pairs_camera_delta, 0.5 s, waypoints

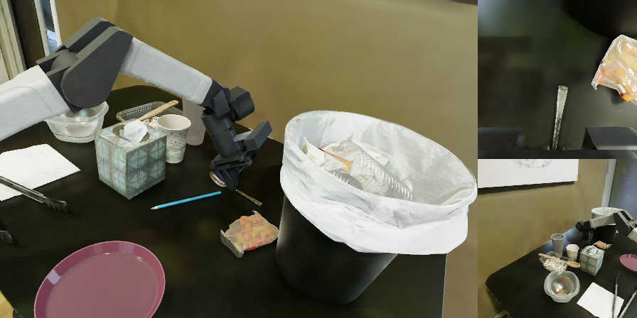R -17 65 748, 42 85 33, -40 50 -77, 17. Camera 474, 15 -83 -53

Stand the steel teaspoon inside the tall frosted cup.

position x=+0 y=+4 z=+2 rotation rx=-1.3 ry=+0.3 rz=-1.1 grip=-1
